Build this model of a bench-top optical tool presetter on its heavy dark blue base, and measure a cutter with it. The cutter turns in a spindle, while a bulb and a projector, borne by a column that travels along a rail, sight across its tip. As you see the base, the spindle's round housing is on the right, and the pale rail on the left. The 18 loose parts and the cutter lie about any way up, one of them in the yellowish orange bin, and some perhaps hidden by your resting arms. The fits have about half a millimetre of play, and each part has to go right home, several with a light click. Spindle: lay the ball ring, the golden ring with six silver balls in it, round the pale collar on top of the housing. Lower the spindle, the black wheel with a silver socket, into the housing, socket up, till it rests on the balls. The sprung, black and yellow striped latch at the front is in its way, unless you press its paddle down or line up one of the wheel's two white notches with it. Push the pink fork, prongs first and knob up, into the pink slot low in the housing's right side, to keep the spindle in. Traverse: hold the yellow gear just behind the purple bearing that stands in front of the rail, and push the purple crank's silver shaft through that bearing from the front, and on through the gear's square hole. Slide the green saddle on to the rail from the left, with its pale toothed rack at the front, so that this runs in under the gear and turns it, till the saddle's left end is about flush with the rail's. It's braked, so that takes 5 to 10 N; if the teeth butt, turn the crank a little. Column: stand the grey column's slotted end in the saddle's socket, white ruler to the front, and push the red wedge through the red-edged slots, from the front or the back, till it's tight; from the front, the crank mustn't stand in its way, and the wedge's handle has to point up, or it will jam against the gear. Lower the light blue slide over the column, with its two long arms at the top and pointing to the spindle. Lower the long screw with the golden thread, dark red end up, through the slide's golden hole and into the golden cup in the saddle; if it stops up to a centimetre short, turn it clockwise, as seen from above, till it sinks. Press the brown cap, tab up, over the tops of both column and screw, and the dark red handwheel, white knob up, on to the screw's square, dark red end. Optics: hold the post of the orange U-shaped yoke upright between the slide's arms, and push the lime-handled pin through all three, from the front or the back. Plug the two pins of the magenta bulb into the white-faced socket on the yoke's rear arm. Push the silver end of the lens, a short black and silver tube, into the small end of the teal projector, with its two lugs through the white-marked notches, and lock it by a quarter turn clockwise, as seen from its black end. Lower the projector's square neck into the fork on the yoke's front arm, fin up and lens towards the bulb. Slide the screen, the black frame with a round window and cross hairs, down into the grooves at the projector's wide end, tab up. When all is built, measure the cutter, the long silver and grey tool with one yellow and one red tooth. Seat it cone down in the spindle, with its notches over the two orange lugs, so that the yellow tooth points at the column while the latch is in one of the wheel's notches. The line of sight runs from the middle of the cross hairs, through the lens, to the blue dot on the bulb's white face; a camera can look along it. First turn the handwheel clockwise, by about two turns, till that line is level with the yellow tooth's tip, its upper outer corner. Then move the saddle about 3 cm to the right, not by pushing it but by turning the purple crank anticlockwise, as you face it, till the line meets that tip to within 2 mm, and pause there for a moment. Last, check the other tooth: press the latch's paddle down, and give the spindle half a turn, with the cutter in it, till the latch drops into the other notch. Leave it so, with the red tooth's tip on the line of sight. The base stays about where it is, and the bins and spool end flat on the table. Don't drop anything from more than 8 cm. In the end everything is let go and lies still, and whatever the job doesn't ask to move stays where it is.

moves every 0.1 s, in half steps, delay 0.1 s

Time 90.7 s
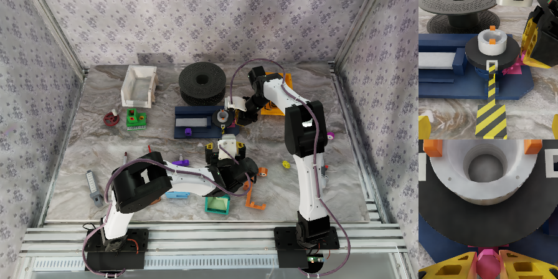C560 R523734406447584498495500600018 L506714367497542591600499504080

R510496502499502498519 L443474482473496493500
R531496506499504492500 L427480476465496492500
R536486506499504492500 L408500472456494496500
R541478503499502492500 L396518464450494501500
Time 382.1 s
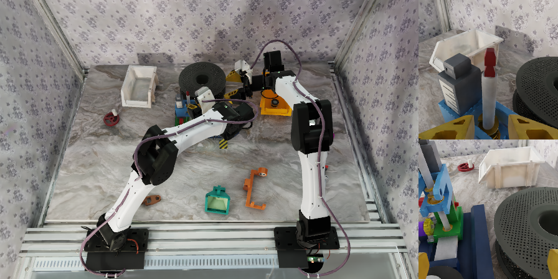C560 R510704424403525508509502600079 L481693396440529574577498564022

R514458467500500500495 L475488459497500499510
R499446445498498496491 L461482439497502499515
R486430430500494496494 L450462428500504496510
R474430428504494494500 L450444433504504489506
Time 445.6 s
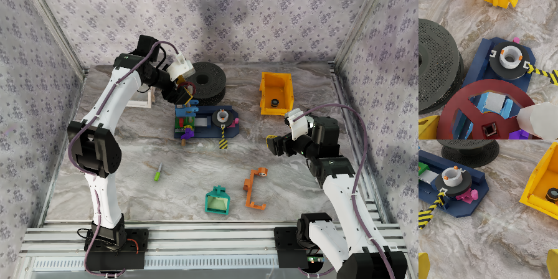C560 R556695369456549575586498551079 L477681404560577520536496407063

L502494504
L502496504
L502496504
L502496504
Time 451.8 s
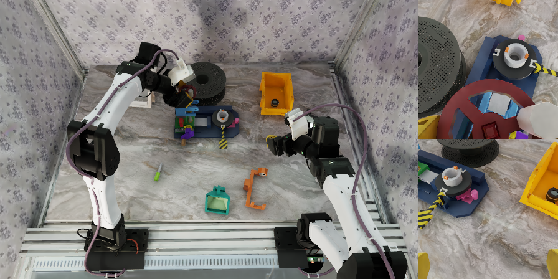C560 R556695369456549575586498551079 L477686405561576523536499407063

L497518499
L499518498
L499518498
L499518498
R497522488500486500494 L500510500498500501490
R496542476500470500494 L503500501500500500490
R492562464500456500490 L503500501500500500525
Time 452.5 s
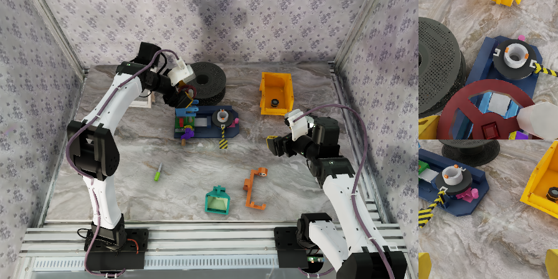C560 R557698368455550574585498553074 L477686405561576523536499407063

R484564459503446501493 L503502501500500500525
R474566457505438502489 L494494501500500500517
R472566453506434504492 L486484502
R470564450510432507489 L475472498
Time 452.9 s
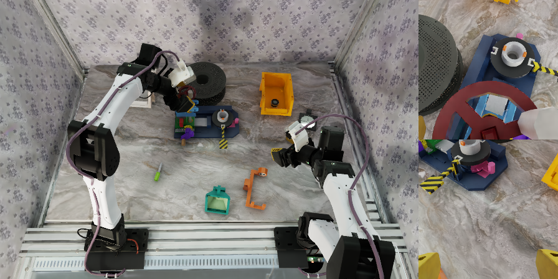C560 R557710364440552561571499570061 L478687404561576522536498407087

R471562445508432507493 L469462494
R472558443509436509489 L459450488
R472550444507442510492 L451436485
R476538452507450510489 L441426476507490497500
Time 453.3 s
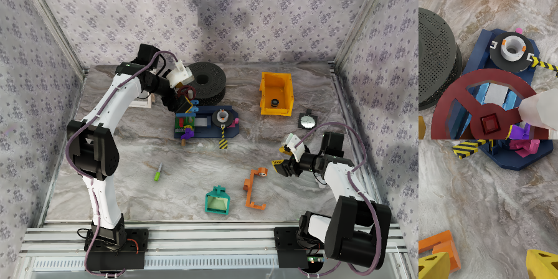C560 R555721358426552543549499587047 L474688404559578520537495407087

R478528457508456512493 L436418465514482496500
R482516466508464512500 L427420450515472493500
R486508474508470512500 L420430451517464494500
R486498480505476511500 L433442473517466494500
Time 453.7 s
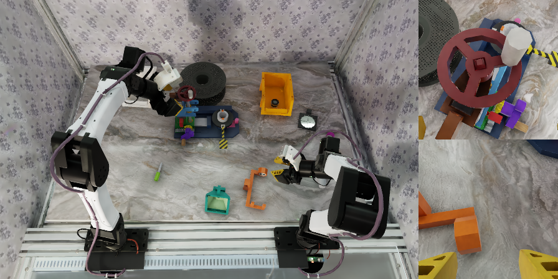C560 R552728353419551529532497595041 L464682395558577527547496412087

R488502479501478513500 L433456478517464494500
R488506479497478512500 L432464476519460494500
R488504479495484513500 L437470478517464494500
R488494483495490513500 L437464478521462493495
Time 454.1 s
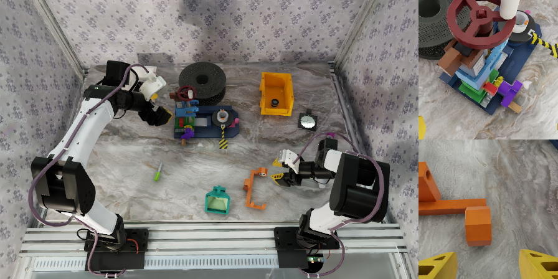C560 R552732352417551521522495597041 L455682386553576537561497421087

R490486487495494513500 L435464479524460491495
R491484489493498514500 L441472481521464493500
R491486491491500515500 L440474479521462493500
R491486491491500515500 L441476481524462491500
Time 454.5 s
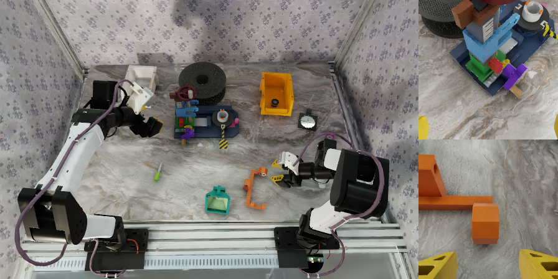C560 R551731351416550520519492598041 L447683379548573549573498431083

R491486491491500513500 L444484479521464493500
R492488493492500510500 L449482484523466492500
R495492494494500505500 L455476494523470492500
R498498495 L458480495521472493500
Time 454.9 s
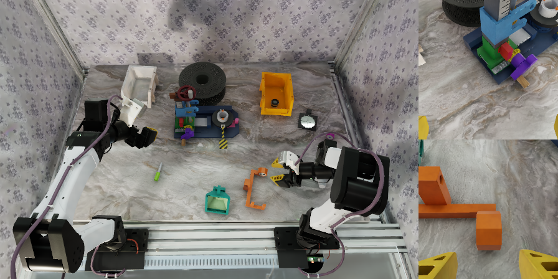C560 R550730350413546519519497598041 L441688372542569558582498443083

L462476500520476495500
L469470505520480495500
L472470506519482498500
L473470508519484498500
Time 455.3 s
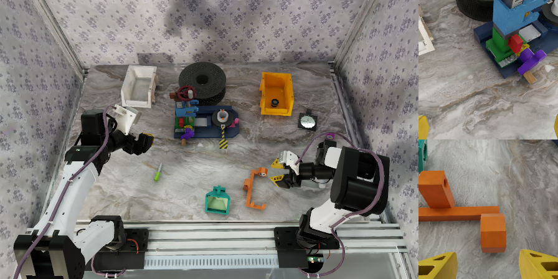C560 R550730350413546518520498598041 L438690369539567563587497450083

L472472506519486498500
L472472506517486499500
L474472505517486499500
L477470506517486499500
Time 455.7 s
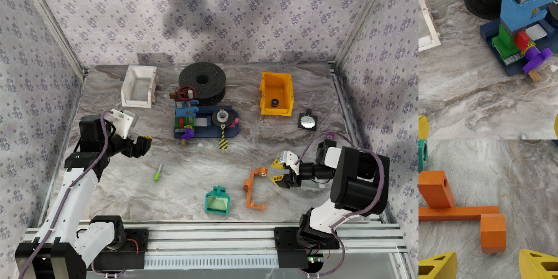C560 R550730350413546518520498598041 L436692367537565566589496454083

L480468509517488499500
L482466513515490500500
L482464515515492500500
L484464514513492500500
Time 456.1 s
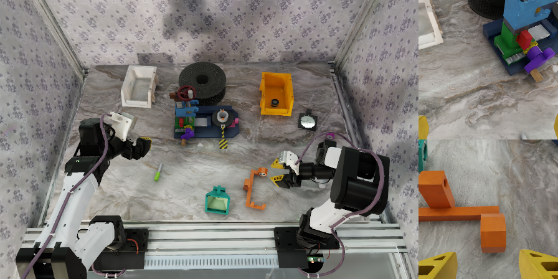C560 R550730350413546518520498598041 L435692367536564567590496456083

L484464514513494500500
L486466513514494502500
L488466512514494502500
L493472510512496501500
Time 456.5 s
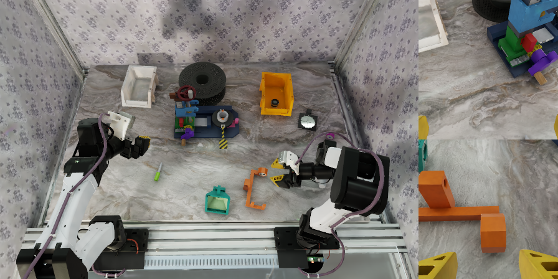C560 R550730350413546518520498598041 L434690367534562570591498458083

L496480506507498501500
L498488505
L497490503
L499490503
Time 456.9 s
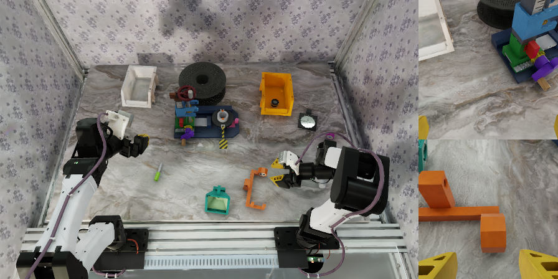C560 R550730350413546518520498598041 L433689368533561572591499459083

L499490503
L501492502
L501496502
hold
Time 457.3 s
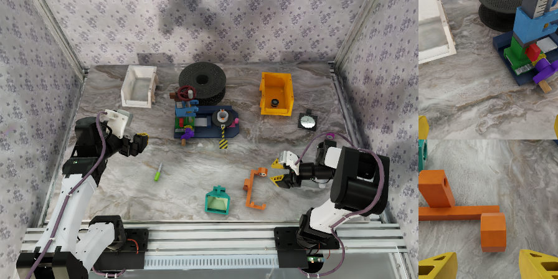C560 R550730350413547518519498598041 L433688368533560573591500459083

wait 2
R484512507
R471522513
R470524511500500500500
R470526507
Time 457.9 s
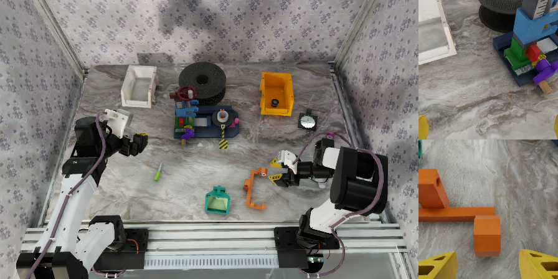C560 R547732351414547518518496598041 L433688368533560573591500459083

R474522510
R473520508
R478516505
R483514506
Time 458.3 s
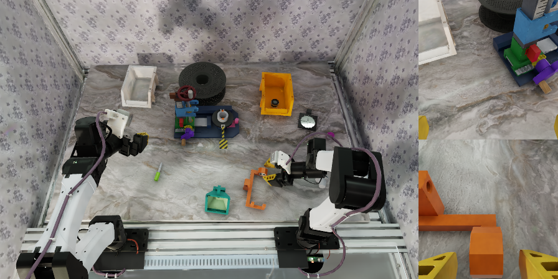C560 R544734353414547518519496598041 L433688368533560573591500459083

R484514503
R480516500
R486512498
R486512498
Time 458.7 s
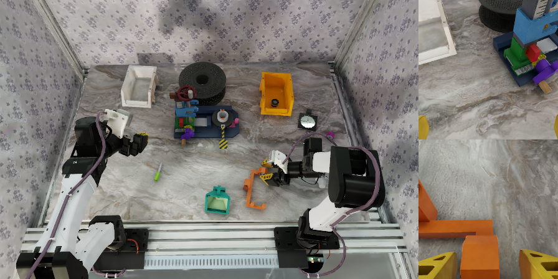C560 R542736353414547518519497598041 L433688368533560573591500459083

R484512499
R485512496
R490508493
R494506496
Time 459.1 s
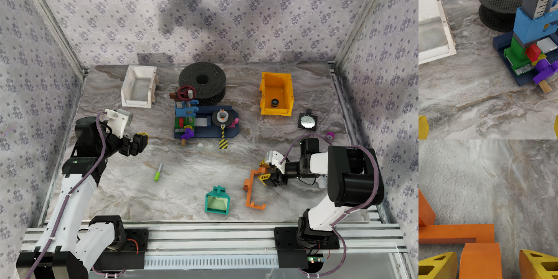C560 R541737354414547519520497598041 L433688368533560573591499459083

R495504494
R495504494
R494506492
R495504494
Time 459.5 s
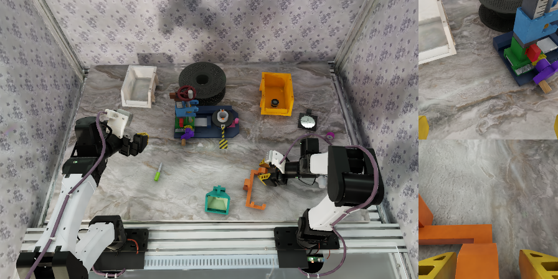C560 R541737354414547519520498598041 L433688368533560573591499459083

R497502497
hold
hold
hold
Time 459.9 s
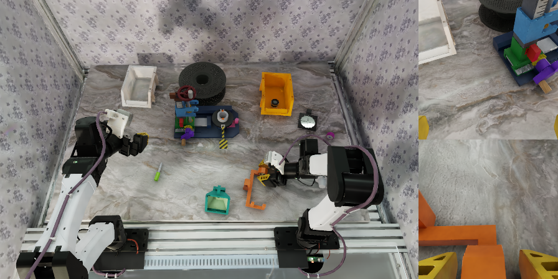C560 R540737353414547519520498598041 L433688368533560573591499459083

hold
hold
R501500497501498497484
R501500497501498497484
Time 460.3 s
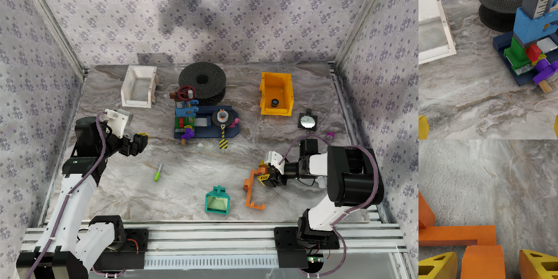C560 R540737353414547519520498598033 L433688368533560573591499459083

R501500497502498499492
hold
hold
hold
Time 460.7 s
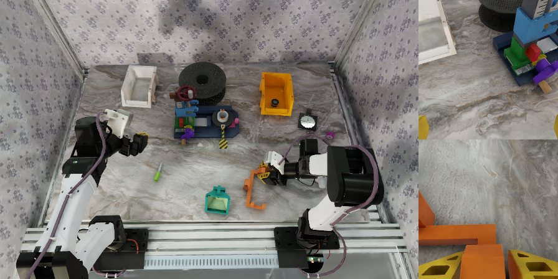C560 R540737353414548519520497598025 L433688368533560573591499459083

R500498500500500500483
R500498500500500500483
R500498500500500500490
R500498500500500500489
